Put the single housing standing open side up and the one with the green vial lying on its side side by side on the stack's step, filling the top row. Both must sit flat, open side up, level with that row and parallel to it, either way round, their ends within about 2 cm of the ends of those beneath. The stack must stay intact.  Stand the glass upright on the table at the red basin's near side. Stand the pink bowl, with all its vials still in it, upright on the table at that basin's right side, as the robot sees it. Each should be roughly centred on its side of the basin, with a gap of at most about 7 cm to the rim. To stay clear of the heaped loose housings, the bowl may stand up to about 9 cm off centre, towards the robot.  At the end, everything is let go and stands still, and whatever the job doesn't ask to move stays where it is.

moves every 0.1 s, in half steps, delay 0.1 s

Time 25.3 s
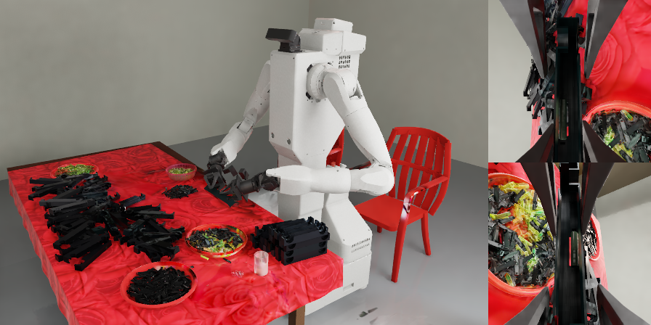C519 R469684682498532405457414472040e503666838 L477684670410539521544585529022e636665661

R517494574505506489500 L533504465506494499490
R518500563504504491500 L533508476505494496490
R518508563506506487500 L534506485508492496490
R516512569508508481500 L537502484512488496490
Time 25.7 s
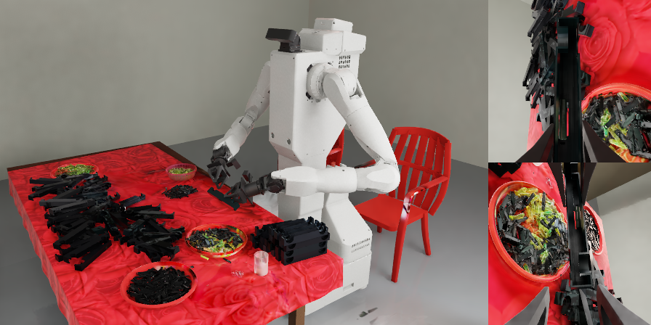C519 R471683694497535406450418472040e506661850 L483684664410540518544583534022e641662660

R515516575508508481500 L541504482514486497490
R521524577509508480500 L542510492513484495490
R518526577510510478500 L539508495516480494490
R519526576511510476500 L538506501518480495490
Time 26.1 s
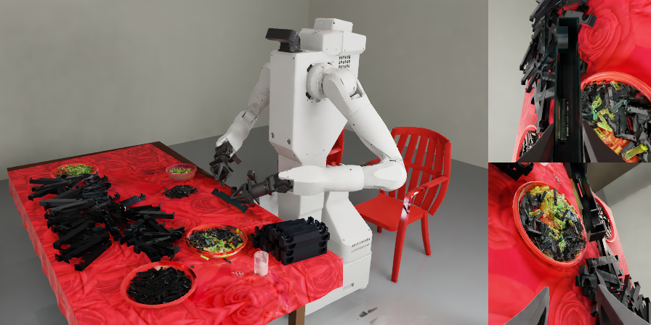C519 R474685708496539408437428472040e510655861 L490685660409541511541578547022e648661664

R521522577510510478500 L537506498517480497490
R518524577510510478500 L538506501518480495490
R521526577510510478500 L538506501518480495490
R521526577511510476500 L536504500518480495490
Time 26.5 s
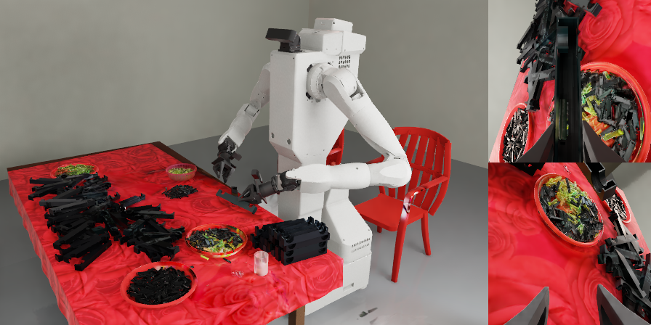C519 R476689722496545411424440473040e513647872 L497685659410543503535571561022e654660670

R521524577511510476500 L537506498518480495490
R521524577510510478500 L537506498517480497490
R521524577510510478505 L537506498517480497490
R524526579510510475505 L538506501518480495490
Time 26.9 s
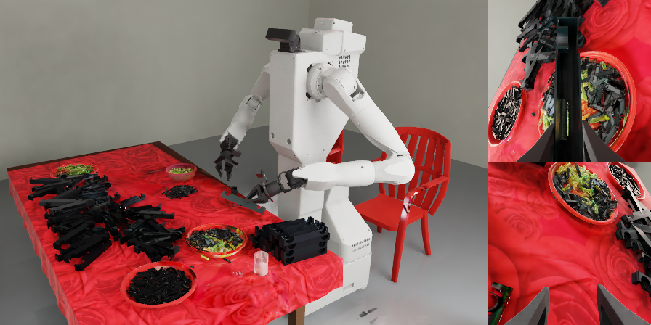C519 R479692736497551414414454476041e516636881 L504686657411545495528562573022e660660678

R522526578510510475500 L536504500518480495490
R522526578511510476500 L537504498518480495490
R527524578511508476500 L537504498519480496490
R526522576508508477500 L537504498517480497490
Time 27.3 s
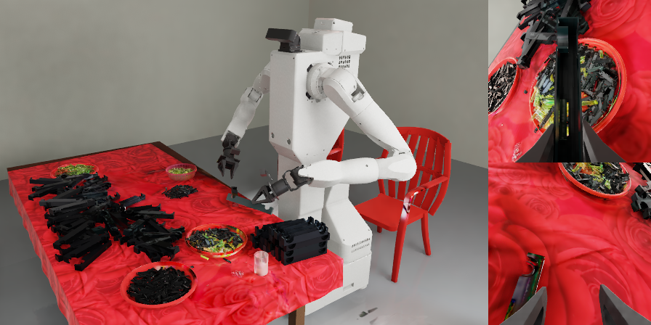C519 R481696750499556417407469480044e519625889 L511687656414549489518552584022e664659686

R527524578510510475500e504432534 L537504498517480497490
R526526583511510473500e515436532 L537506498518480495490
R525526584511510473500e541454528 L536504497518480495490
R526526587512512472505e660530506 L541504496521476495490
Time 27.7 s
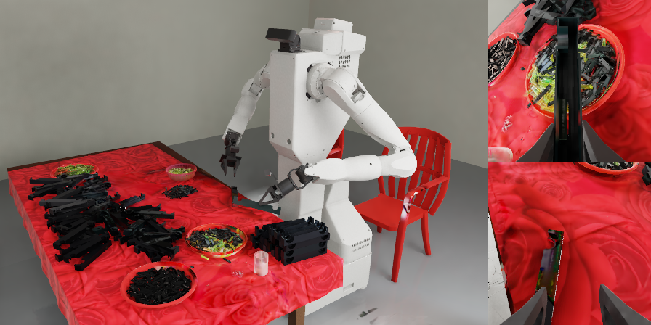C519 R484698762503560420403483484044e523618894 L518688655417554483508541591022e667659696

R528530591510514471505e730580477 L549504495523472494490
R524522569507514476500e724592465 L534504499517480497490
R515518568507514478500e708586457 L535506502517480497490
R514518569507514478500e689576451 L544506496521474495490
